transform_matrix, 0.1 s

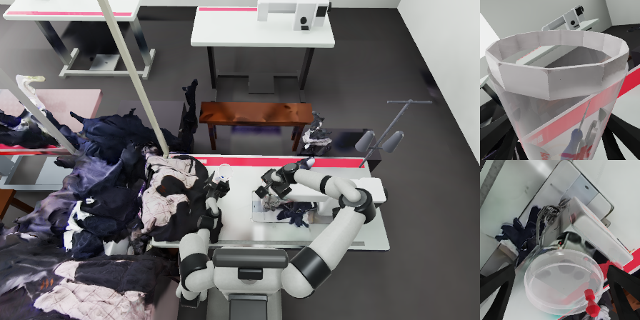R 392 -121 249, 0 -1 -100, 76 65 0, 88. L 478 137 200, 97 -25 -4, -24 -85 -46, 72. Camera -129 19 1349, 52 2 -85, 3 -100 0
right matrix: -0.651 0.759 0.000 0.392 0.759 0.651 -0.008 -0.121 -0.006 -0.005 -1.000 0.249; gripper: 0.088
left matrix: -0.081 -0.244 0.966 0.478 -0.457 -0.852 -0.253 0.137 0.886 -0.462 -0.043 0.200; gripper: 0.072

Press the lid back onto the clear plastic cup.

right matrix: -0.646 0.763 0.004 0.395 0.763 0.646 -0.003 -0.123 -0.004 0.001 -1.000 0.247; gripper: 0.090
left matrix: -0.042 -0.246 0.968 0.481 -0.407 -0.881 -0.242 0.127 0.912 -0.404 -0.063 0.186; gripper: 0.068
